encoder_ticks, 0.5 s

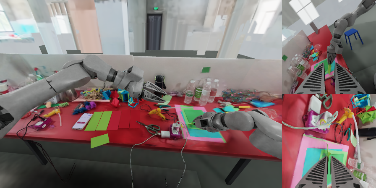R joints -61 -63 -1 -126 -31 -24 51, 579 -315 95, 70 10 -71, 70 10 71, 9. L joints -11 54 55 -107 -35 7 -57, 509 -75 328, 5 -89 -46, -85 20 -48, 31. Base. Camera 43 26 612, 87 1 -50, 0 -100 -1
1357,1334,2033,616,1690,1779,2627,9,1922,2667,2677,833,1646,2126,1395,31,0,0,2048

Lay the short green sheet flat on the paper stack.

1305,1341,2046,616,1679,1789,2591,0,1922,2667,2677,833,1646,2126,1395,32,0,0,2048
